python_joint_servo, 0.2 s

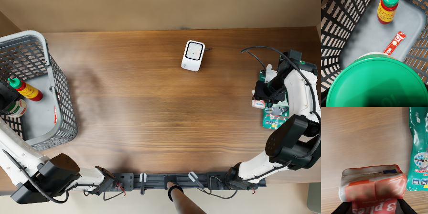R joints -21 105 85 -70 -1 -8, 318 -374 133, 1 0 -100, -22 -97 -1, 41. L joints 45 96 114 -85 -3 -5, 244 513 325, 26 33 -91, 77 -64 -1, 67. Camera 37 37 912, 31 0 -95, -1 -100 0
right.servo_j([-0.373, 1.827, 1.481, -1.214, -0.010, -0.143])
right.gripper.move(0.041)
left.servo_j([0.791, 1.669, 1.995, -1.481, -0.057, -0.085])
left.gripper.move(0.067)

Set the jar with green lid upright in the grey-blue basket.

right.servo_j([-0.440, 1.934, 1.581, -1.228, -0.001, -0.268])
right.gripper.move(0.037)
left.servo_j([0.838, 1.660, 1.804, -1.329, -0.047, -0.074])
left.gripper.move(0.063)
